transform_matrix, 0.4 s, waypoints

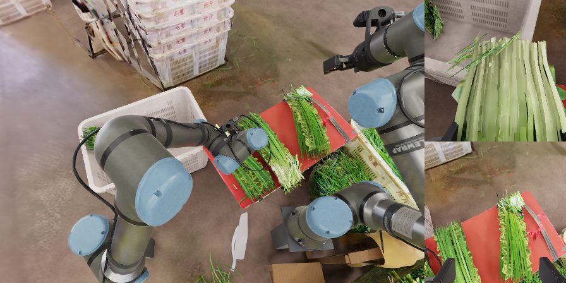R 374 -415 871, 50 2 -87, 1 -100 -1, 88. L 381 -75 436, 42 34 -84, 62 -79 -1, 88. Camera -119 -15 1387, 48 -1 -88, -7 -100 -2
right matrix: 0.867 0.009 0.499 0.374 0.001 -1.000 0.017 -0.415 0.499 -0.014 -0.867 0.871; gripper: 0.088
left matrix: 0.667 0.617 0.417 0.381 0.517 -0.787 0.337 -0.075 0.536 -0.009 -0.844 0.436; gripper: 0.088

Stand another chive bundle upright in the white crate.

left matrix: 0.668 0.617 0.416 0.322 0.517 -0.787 0.338 -0.120 0.536 -0.010 -0.844 0.437
